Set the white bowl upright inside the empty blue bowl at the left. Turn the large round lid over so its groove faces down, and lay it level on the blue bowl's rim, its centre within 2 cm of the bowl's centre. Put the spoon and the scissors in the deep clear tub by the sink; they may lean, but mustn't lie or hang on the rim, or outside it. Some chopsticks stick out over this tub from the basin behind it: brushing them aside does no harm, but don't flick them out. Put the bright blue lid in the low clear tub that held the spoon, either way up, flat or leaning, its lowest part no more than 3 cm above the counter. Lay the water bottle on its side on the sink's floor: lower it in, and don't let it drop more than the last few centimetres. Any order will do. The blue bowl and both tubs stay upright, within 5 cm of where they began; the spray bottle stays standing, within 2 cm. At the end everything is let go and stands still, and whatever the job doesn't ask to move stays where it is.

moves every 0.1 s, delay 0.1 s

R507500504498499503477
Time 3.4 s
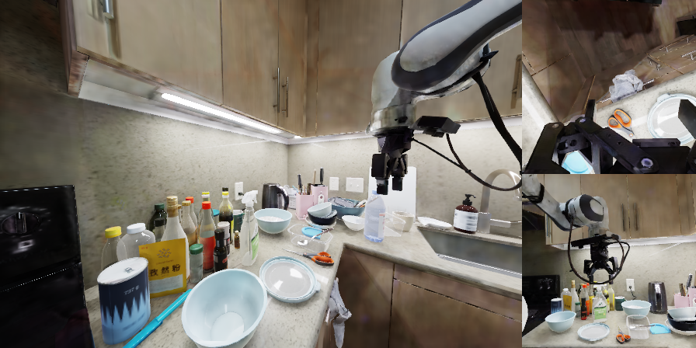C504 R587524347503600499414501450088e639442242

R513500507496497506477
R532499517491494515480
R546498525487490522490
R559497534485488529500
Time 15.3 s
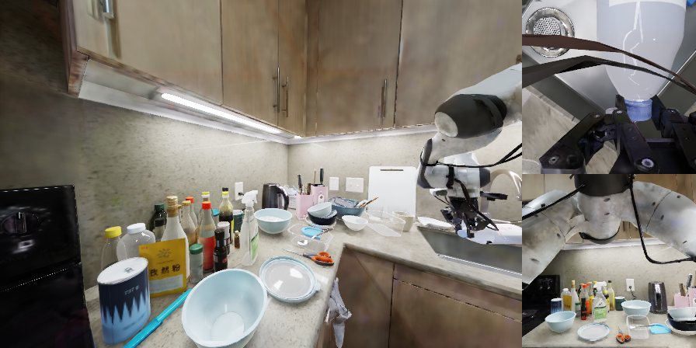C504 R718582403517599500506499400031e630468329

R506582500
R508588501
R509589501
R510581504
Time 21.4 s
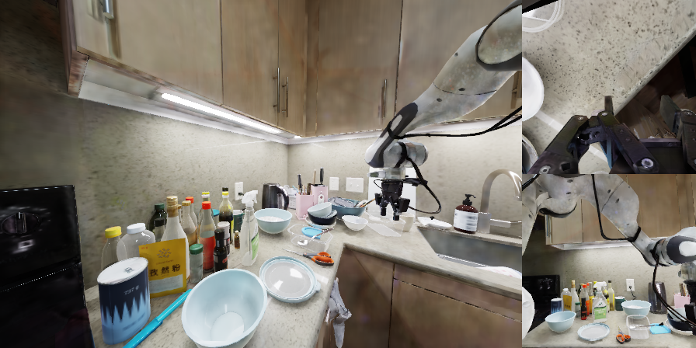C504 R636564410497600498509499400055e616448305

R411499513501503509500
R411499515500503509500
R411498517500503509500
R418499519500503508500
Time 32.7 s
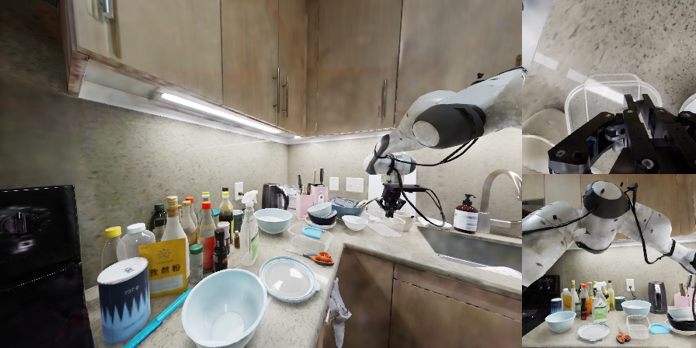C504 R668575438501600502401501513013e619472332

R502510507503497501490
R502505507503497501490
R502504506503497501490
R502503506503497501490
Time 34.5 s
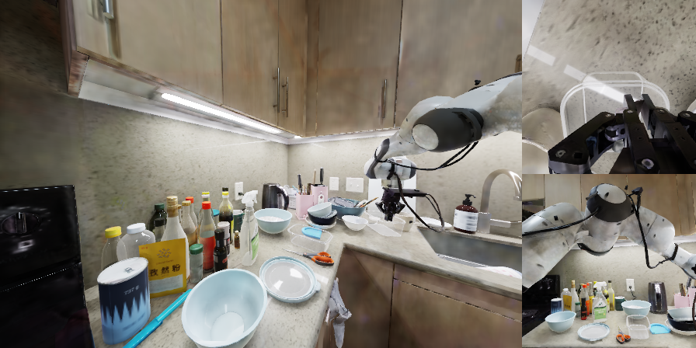C504 R668577440500600505401500511013e620474334

R500499499500500500527
R500499499500500500527
R500499499500500500518
R500491499500500500509
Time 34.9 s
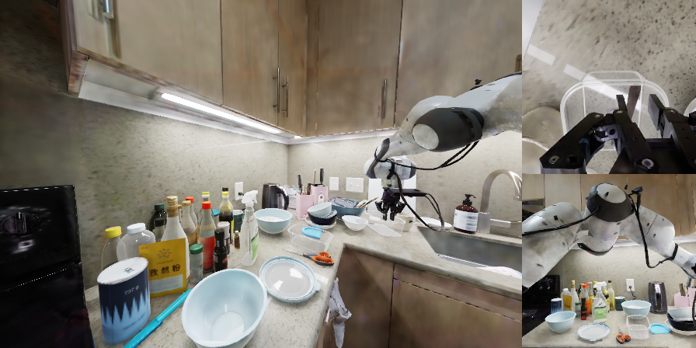C504 R668577440500600505401500511039e620473333

R500482498
R490467498500502501500
R481455497499504501500
R455460496499509501500
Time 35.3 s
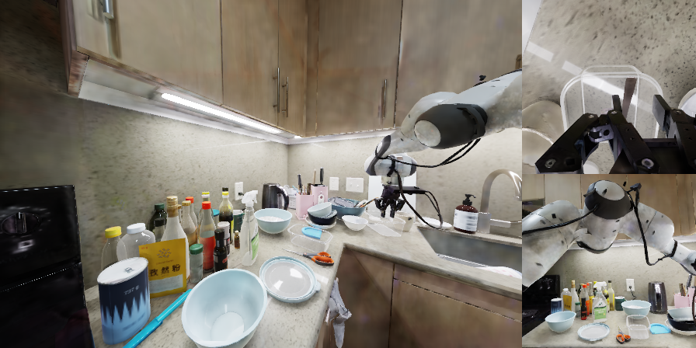C504 R666570442498600507401498511040e619471331

R432470496499514500500
R415483495499518500500
R409493491499519500500
R411496490500520500500
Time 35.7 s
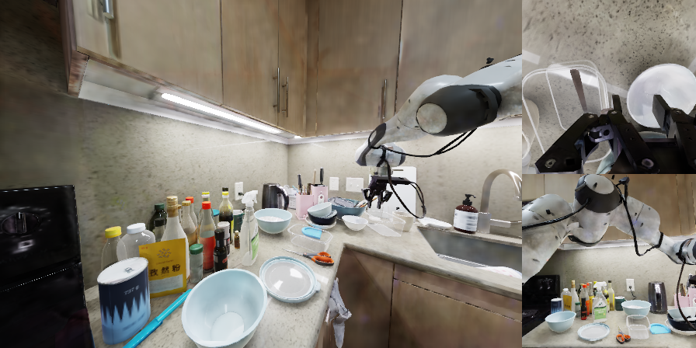C504 R642561443496600509403494524040e613466326

R416495491501521500500
R418494492501522500500
R419493493501522500500
R419497495502521499500
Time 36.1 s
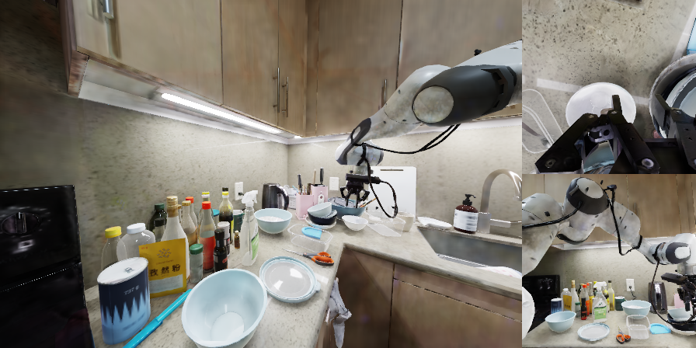C504 R613559443495599511410490542040e604463321

R419501498502520499500
R423510503501517498500
R427518508501514498500
R433531517501510497500
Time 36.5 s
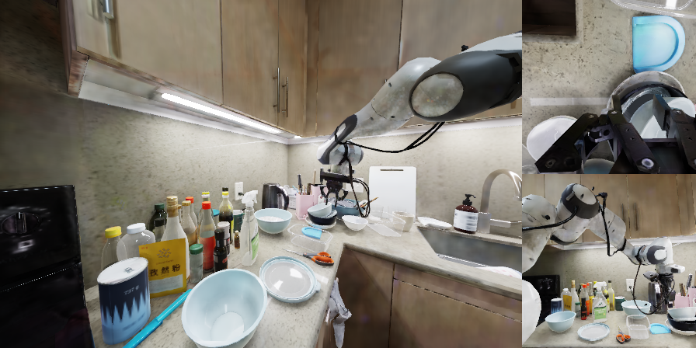C504 R586559442494599513418487555040e596465318

R437541524501508496500
R442547528501505496500
R445550530500504496500
R458542528500503497500
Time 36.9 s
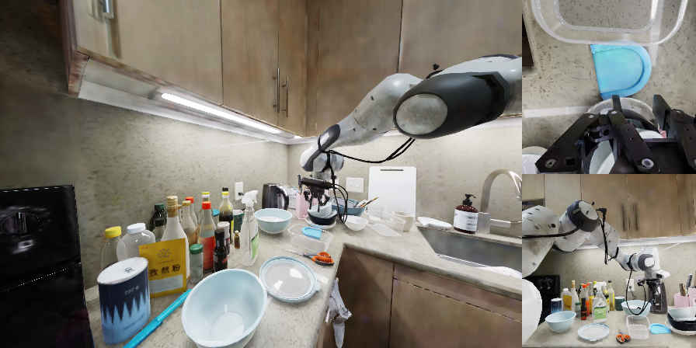C504 R567569445495599514420488559040e589473321

R469533524500503498500
R485521518
R494512512
R499507507
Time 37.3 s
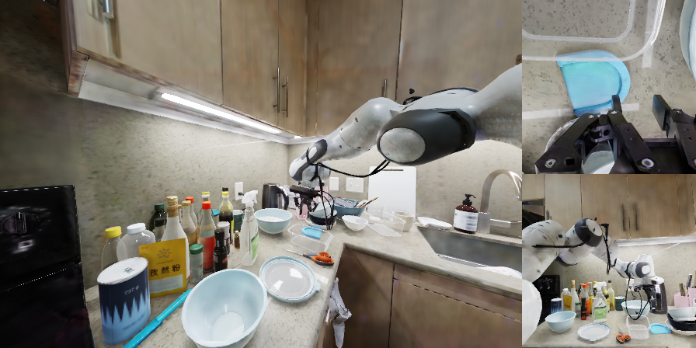C504 R559576450497599516420488559040e585482325

R500506504
R499506502
R499507501
R499507501
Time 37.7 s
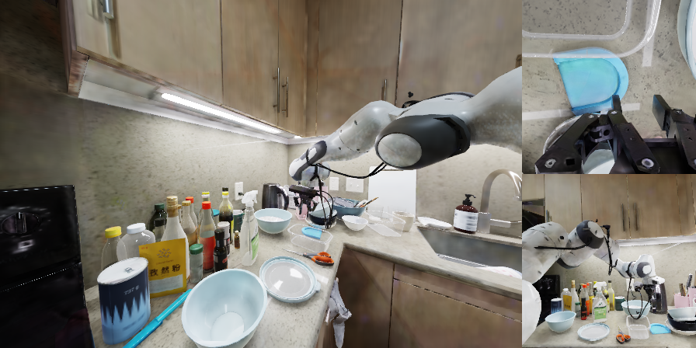C504 R559576451497599515421489560040e586484327

R499505501
R500502500
hold
R501498499
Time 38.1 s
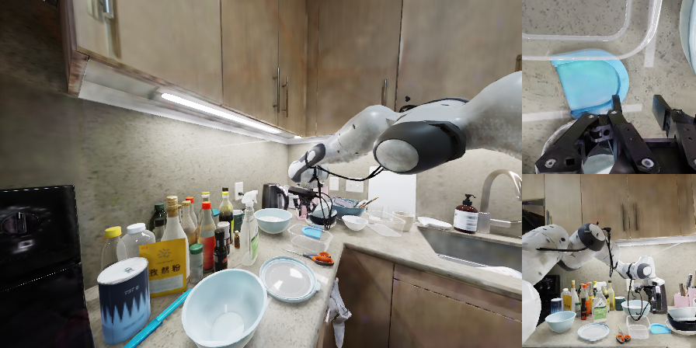C504 R559578451498599514421489561040e586486328

R501497499
R501498499
R500498498
R500498498
R500498498
R500498498
R500498498
R500505499
R501512500
R501525503
R502538505
R503545508
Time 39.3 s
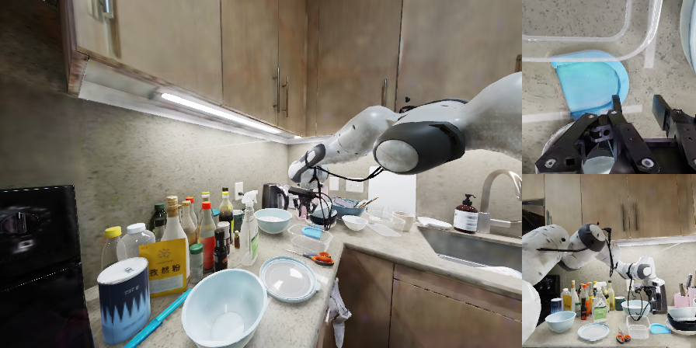C504 R559581451497599513422490561040e586487329

R502546512
R500540514503499499500
R499534515503498499500
R498525514503498500500
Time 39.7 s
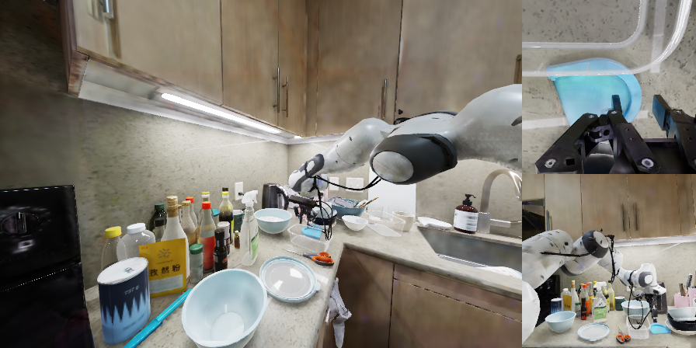C504 R560592451498599512422491562040e586492331

R498520513503498500500
R498513512503499500500
R498509511503499500500
R498507511503499500500
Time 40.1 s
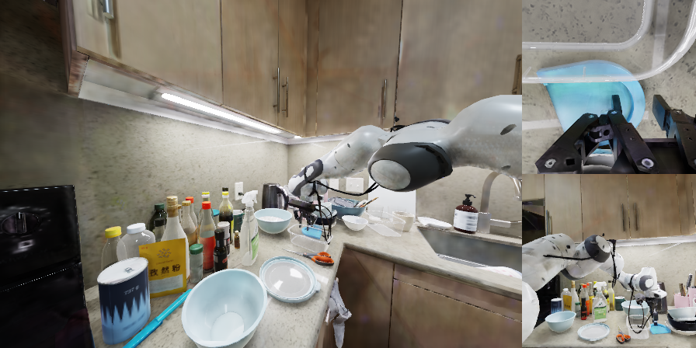C504 R560595452498599512422491561040e586496332

R498506510503499500500
R499507509503499500500
R500507507
R500505505
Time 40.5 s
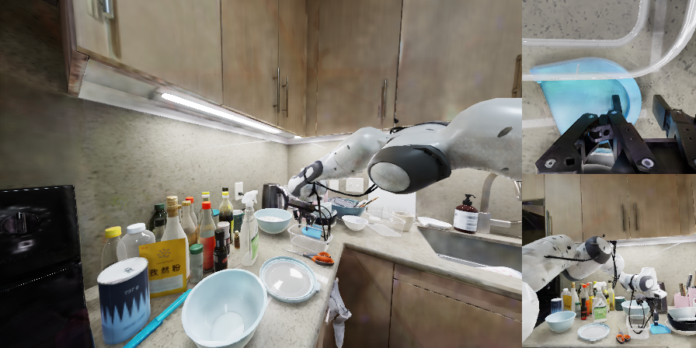C504 R559596453498599514421490561040e586497333

R500503503
hold
hold
hold
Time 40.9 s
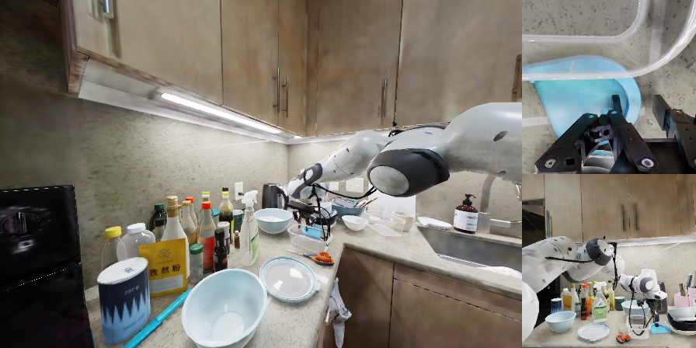C504 R559597454498599515421490561040e586498333

hold
hold
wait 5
R500499498500500500460
R500499498500500500460
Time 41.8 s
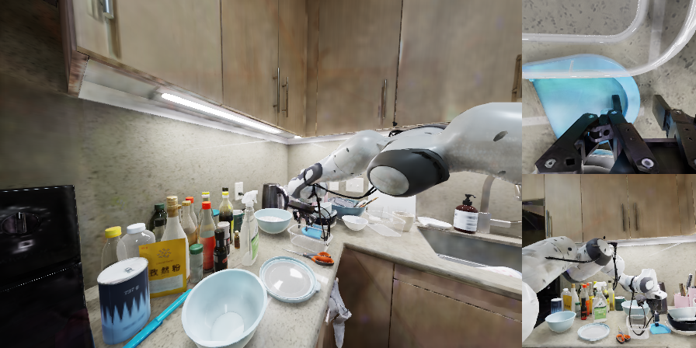C504 R559597455498599515421489560037e586498333

R500499498500500500463
R500499498500500500473
R503499496500501500481
R506499494500502500486
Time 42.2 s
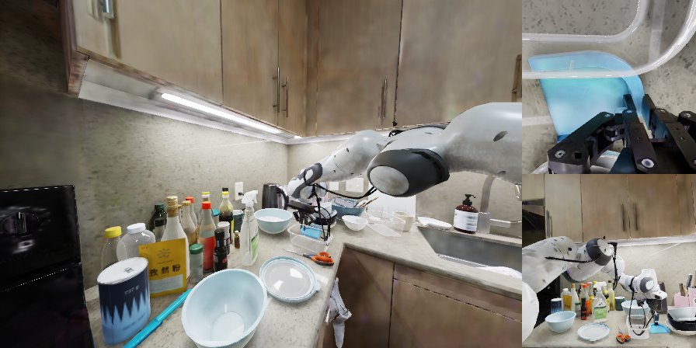C504 R559597455498599515421489560014e586498333

R514498488500504500486
R521497481499506500486
R530496473499506500490
R537496467499507500490
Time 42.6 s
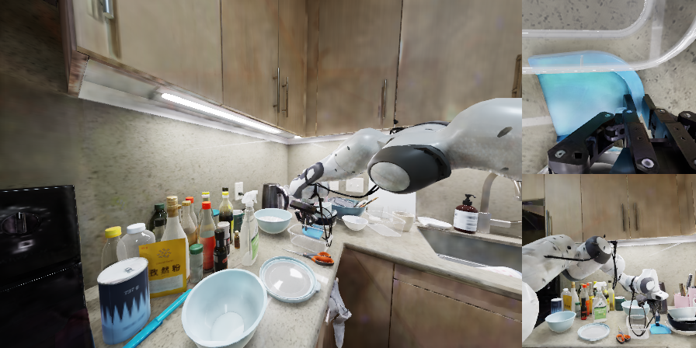C504 R563597454498599516423488563014e586494332

R545495463499505499490
R550494460499504499490
R553492460
R554490460
